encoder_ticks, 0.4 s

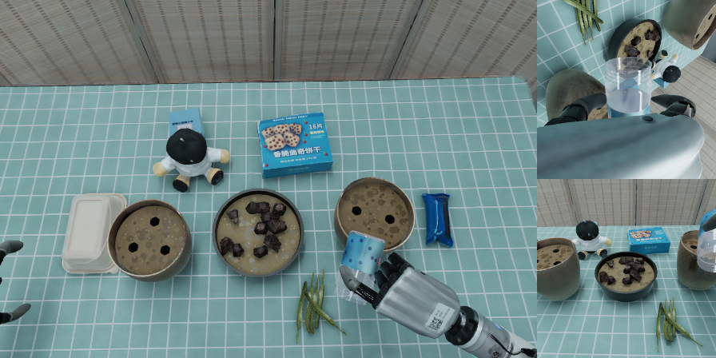R joints 23 -77 8 -72 -132 94 -9, 319 -172 222, 54 47 -70, 11 78 61, 57, tips 0 95 131, -8 146 145, -13 84 77, -31 89 70, -47 89 61. L joints -7 -65 -4 -90 87 83 7, 334 414 173, 46 -36 -81, 88 4 48, 96, tips -1 70 144, 10 156 152, 17 85 87, 30 82 75, 47 84 65. Camera 220 -23 861, 39 0 -92, -3 -100 -1
2312,1171,2140,1229,551,3123,1942,57,0,95,131,-8,146,145,-13,84,77,-31,89,70,-47,89,61,1974,1306,2005,1021,3040,2988,2126,96,-1,70,144,10,156,152,17,85,87,30,82,75,47,84,65

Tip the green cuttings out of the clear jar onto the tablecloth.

2238,1174,2121,1170,665,3154,2121,33,0,95,131,-8,145,145,-13,84,77,-31,89,70,-47,89,61,1974,1306,2005,1021,3040,2988,2126,95,-1,70,144,10,156,152,17,85,87,30,82,75,47,84,65
